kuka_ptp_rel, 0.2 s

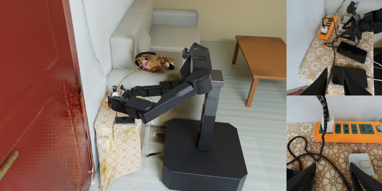R joints -22 4 22 -73 -11 -22 41, 573 -141 43, 79 -1 -61, -2 -100 -1, 61. L joints 69 -32 -83 62 65 -44 -21, 559 83 185, 21 -76 -62, -96 -26 -1, 26. Camera 162 1500 1239, 11 -82 -56, -99 -14 0

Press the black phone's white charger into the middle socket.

R: PTP_REL {A1 -1.84, A2 -0.01, A3 -4.52, A4 0.28, A5 1.61, A6 5.39, A7 10.00}
R: GRIP(60.7)
L: GRIP(26.5)
